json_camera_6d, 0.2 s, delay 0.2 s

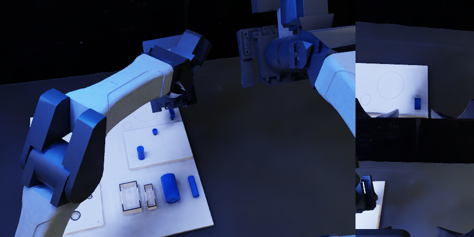R 167 -79 698, -15 -14 98, 98 -15 13, 74. L -17 -29 860, -15 1 99, 97 -21 15, 53. Camera 725, 0 -62 -78
{"right": {"position": [0.167, -0.079, 0.698], "rotation": [-0.132, -0.978, -0.164, 0.980, -0.154, 0.126], "gripper": 0.074}, "left": {"position": [-0.017, -0.029, 0.860], "rotation": [-0.210, -0.978, -0.020, 0.966, -0.210, 0.147], "gripper": 0.053}}

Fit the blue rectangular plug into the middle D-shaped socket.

{"right": {"position": [0.167, -0.079, 0.698], "rotation": [-0.132, -0.978, -0.162, 0.980, -0.154, 0.127], "gripper": 0.074}, "left": {"position": [-0.010, -0.022, 0.866], "rotation": [-0.207, -0.978, -0.021, 0.965, -0.208, 0.159], "gripper": 0.052}}
